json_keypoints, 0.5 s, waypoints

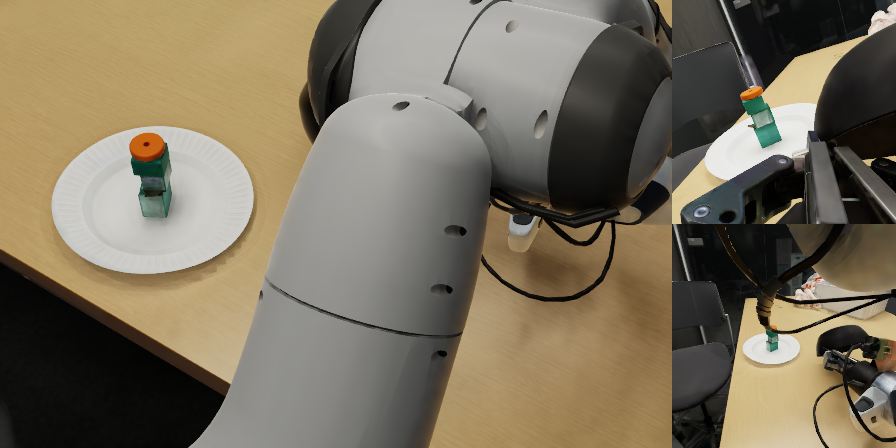R 549 -176 95, 46 89 -6, 82 -44 -37, 4. Camera -187 2 856, 63 -13 -77, -20 -98 0
{"arm": {"points": [494.6, -282.5, 102.0, 539.5, -170.7, 99.1, 559.2, -181.4, 90.2]}}

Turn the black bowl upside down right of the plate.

{"arm": {"points": [494.3, -276.0, 91.0, 536.8, -163.3, 91.5, 553.3, -171.3, 82.8]}}
